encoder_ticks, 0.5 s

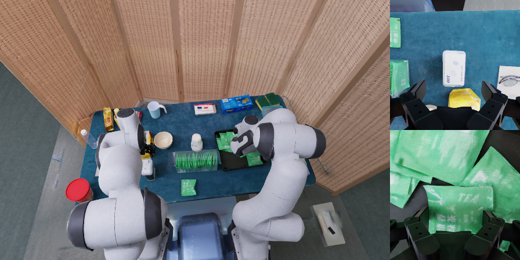R joints -13 23 8 -140 -21 164 -54, 479 -268 15, 2 -5 -100, 41 -91 6, 76. L joints 25 -27 -18 -159 -8 125 145, 326 301 212, -12 0 -99, -10 100 1, 85. Camera -152 1 1215, 54 3 -84, 2 -100 -2
1905,2311,2142,452,1804,3910,1438,76,2337,1736,1848,244,1953,3470,3694,85

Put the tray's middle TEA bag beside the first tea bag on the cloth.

1858,2196,2205,423,1879,3827,1377,36,2337,1736,1848,244,1953,3470,3694,85
